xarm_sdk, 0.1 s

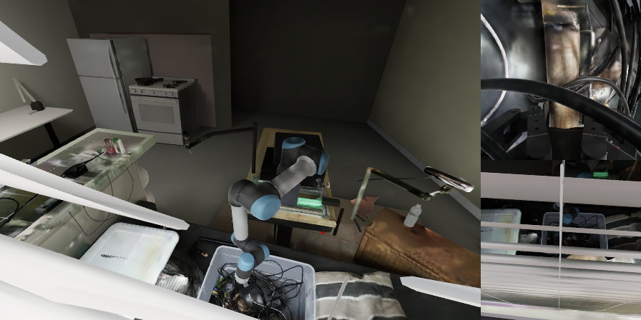R 511 -199 -291, 9 -16 -98, 69 -70 18, 36. Camera 1152 -27 990, -82 -20 -53, -23 97 0
arm.set_servo_cartesian([511.0, -199.4, -290.6, 169.9, 2.6, 44.3])
arm.set_gripper_position(364)

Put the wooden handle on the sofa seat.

arm.set_servo_cartesian([511.5, -200.2, -264.9, 169.7, 2.5, 44.3])
arm.set_gripper_position(4)
